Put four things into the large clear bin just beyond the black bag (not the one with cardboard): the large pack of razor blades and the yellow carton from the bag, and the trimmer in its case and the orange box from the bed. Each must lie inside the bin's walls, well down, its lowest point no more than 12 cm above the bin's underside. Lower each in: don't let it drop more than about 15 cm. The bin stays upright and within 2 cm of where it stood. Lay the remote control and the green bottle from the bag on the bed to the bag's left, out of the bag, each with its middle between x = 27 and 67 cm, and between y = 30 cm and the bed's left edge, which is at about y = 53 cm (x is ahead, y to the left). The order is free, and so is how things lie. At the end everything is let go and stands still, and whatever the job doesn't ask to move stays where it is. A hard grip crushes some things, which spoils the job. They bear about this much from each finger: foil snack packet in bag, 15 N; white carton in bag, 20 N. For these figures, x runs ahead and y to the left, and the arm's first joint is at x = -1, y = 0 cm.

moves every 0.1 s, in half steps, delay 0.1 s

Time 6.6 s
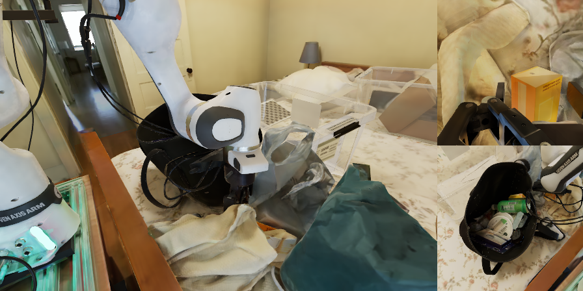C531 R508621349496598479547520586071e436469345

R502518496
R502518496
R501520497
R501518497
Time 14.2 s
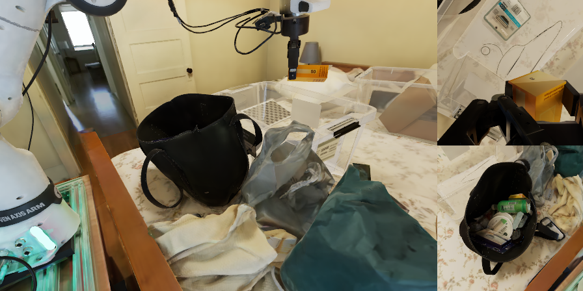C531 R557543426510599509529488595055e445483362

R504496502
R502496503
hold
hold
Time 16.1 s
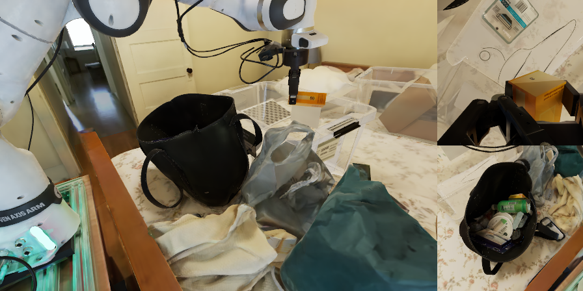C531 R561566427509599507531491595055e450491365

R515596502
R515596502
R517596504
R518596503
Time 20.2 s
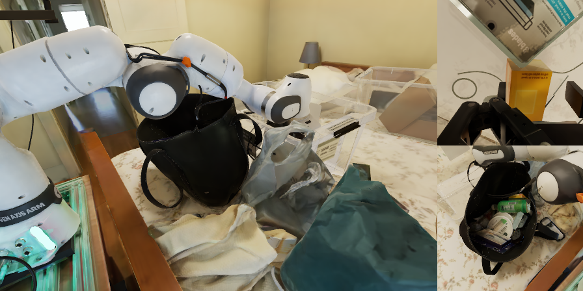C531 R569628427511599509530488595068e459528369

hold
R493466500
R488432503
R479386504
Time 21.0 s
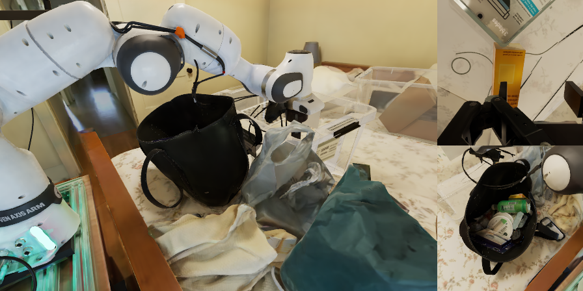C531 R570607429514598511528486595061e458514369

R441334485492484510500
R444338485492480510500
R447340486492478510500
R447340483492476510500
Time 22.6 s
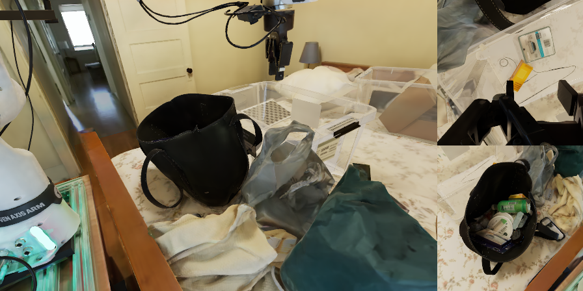C531 R540540410504600505488495599053e429465353

R394498427496484500500
R397496428497484499500
R399496428496484498500
R400496430496486498500
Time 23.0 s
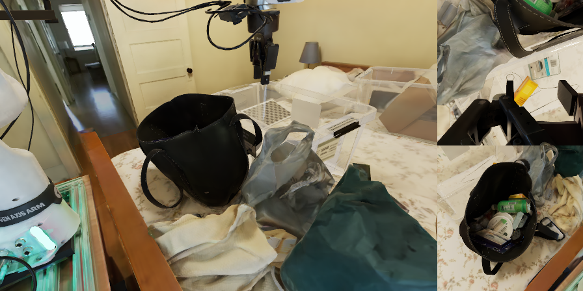C531 R526540400502600504480496598053e415457348

R402496429496486498500
R402496429496486498500
R404494428496484498500
R406494428496484498500
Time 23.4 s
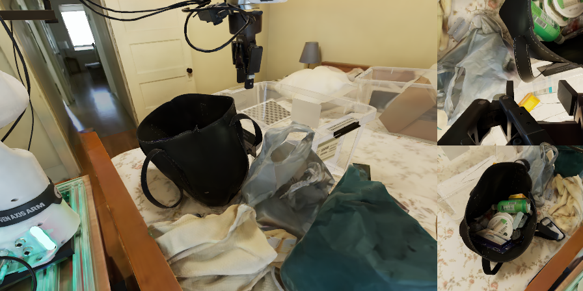C531 R513540390500600503473497596053e403452345

R406496428495486496500
R409498429495486496500
R409500429495486496500
R410508431498486497500
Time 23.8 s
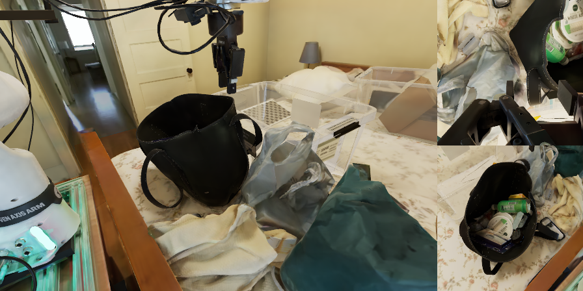C531 R501540381499600502466498594053e389450343

R413516431498486497500
R414522433498486497500
R422536438497486495500
R428548444497486495500
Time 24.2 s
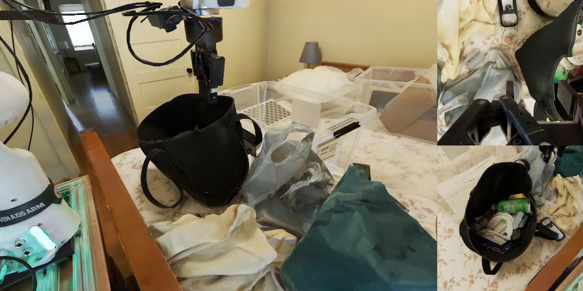C531 R490543372498600502460497592053e378450340

R431556446495488496500
R442568456495490496500
R453576461497492495500
R460582466497492495500
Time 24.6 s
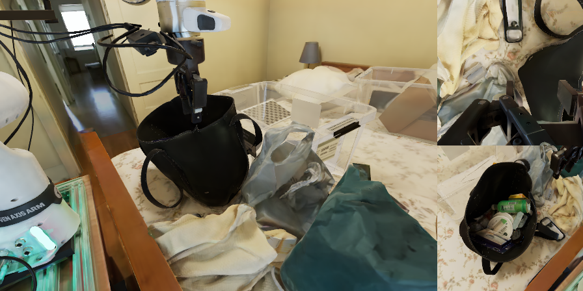C531 R481552365498600502455498589053e370451339

R472586473495494496500
R480588479495494496500
R489590486496496498500
R496594490496496498500
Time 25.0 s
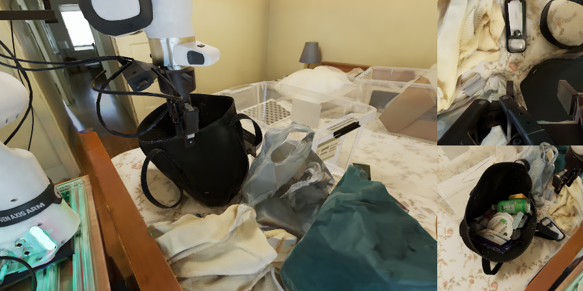C531 R476566362499600502453498588053e370451338

R502598492
R504598495
R505600497
R508600497496496500500
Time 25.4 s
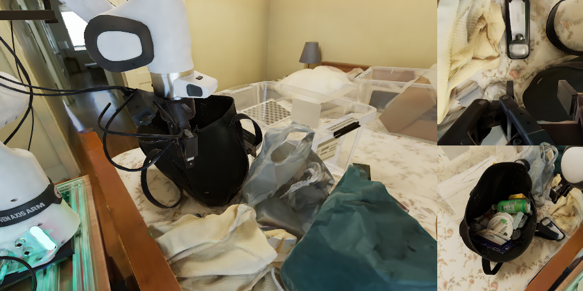C531 R475580361500600502454498589053e378450339

R508600497496496500500
R508600497496496500500
R508602497496496500500
R508602497
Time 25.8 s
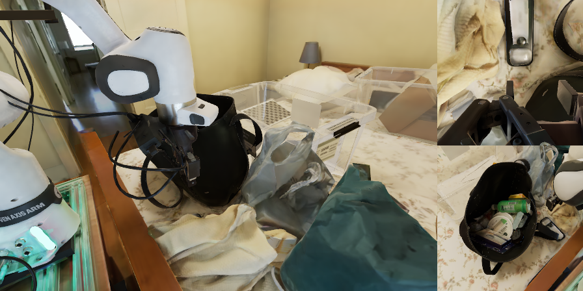C531 R475595361499600502453498588053e391450341

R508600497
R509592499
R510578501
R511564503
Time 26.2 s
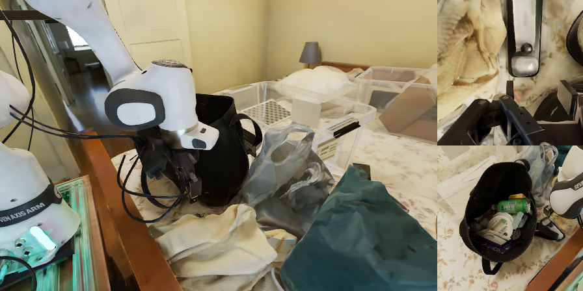C531 R474608360499600501452499588053e406453343

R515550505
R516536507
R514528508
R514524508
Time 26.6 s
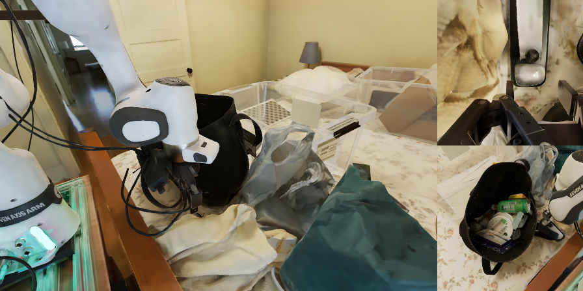C531 R474616359499600501452499588053e415456343

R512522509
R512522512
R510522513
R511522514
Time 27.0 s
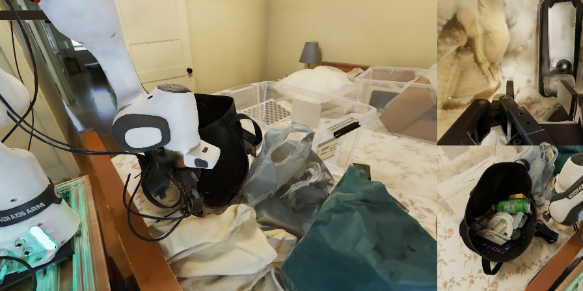C531 R474619359499600501452499588053e419457343

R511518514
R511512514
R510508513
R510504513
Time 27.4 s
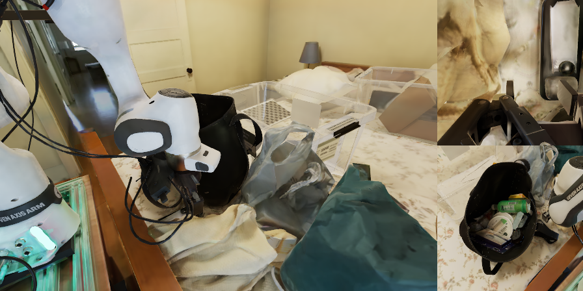C531 R474621359499600501452499588053e422459344

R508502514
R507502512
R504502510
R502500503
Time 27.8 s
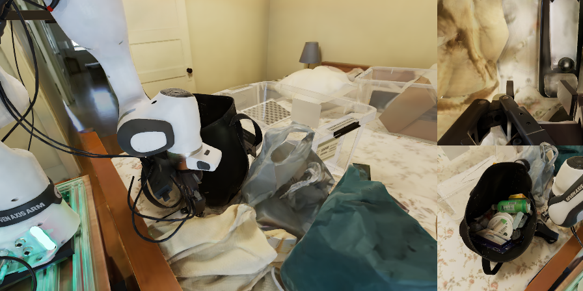C531 R475622360499600500452499588053e422459344

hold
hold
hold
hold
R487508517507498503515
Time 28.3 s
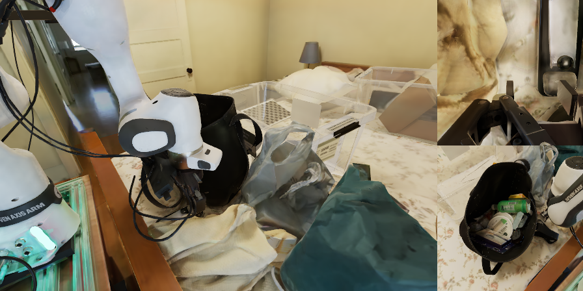C531 R476622361499600500452500588053e423460344

R476518538513496506515
R472528546517496508513
R473534540517496508500
R483542522513496506500
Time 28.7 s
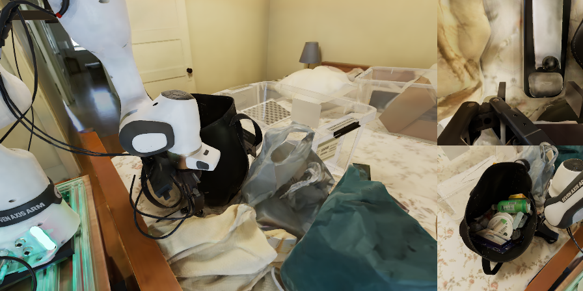C531 R473624366497600505452494587068e425461344

R493544511509496504500
R499534506506496501500
R500528507
R498524508
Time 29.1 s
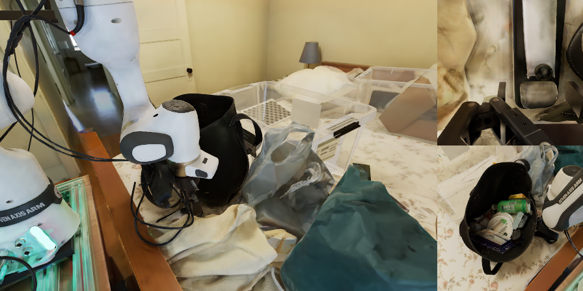C531 R471629368495600508452490587068e431464342

R498524508
R497524507
R499520506
R500520504
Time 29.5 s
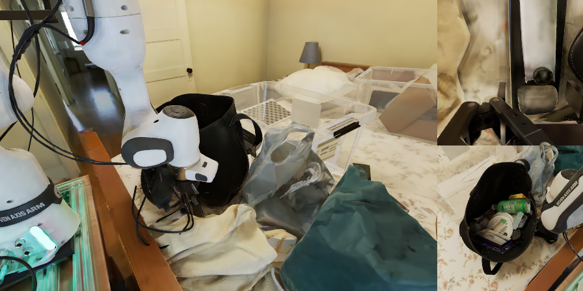C531 R470632369495599509451489587068e434467343

R501520502
R503520501
R502518499
R502512499
